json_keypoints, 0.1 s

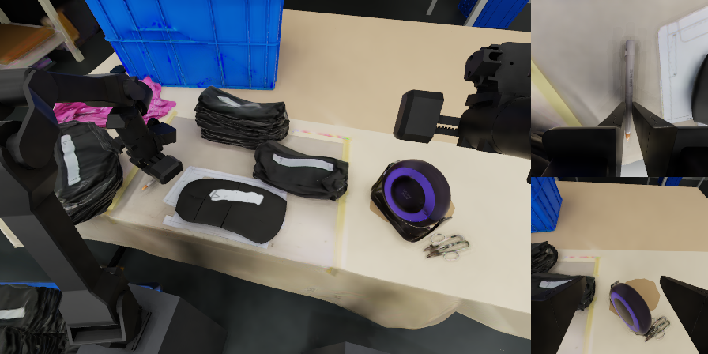R 354 -231 276, 76 -1 -65, 0 -100 1, 86. L 317 329 22, -4 -1 -100, -40 -92 3, 6. Camera 11 -30 543, 57 14 -81, 23 -97 -1
{"right": {"points": [262.0, -230.1, 353.4, 353.5, -177.9, 275.2, 353.9, -283.8, 276.7]}, "left": {"points": [322.4, 330.6, 142.2, 312.1, 317.7, 22.7, 322.2, 341.1, 22.0]}}

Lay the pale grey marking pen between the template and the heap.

{"right": {"points": [262.0, -230.1, 353.4, 353.5, -177.9, 275.3, 353.9, -283.8, 276.8]}, "left": {"points": [321.7, 330.6, 137.2, 312.2, 320.0, 17.6, 320.1, 338.4, 17.0]}}
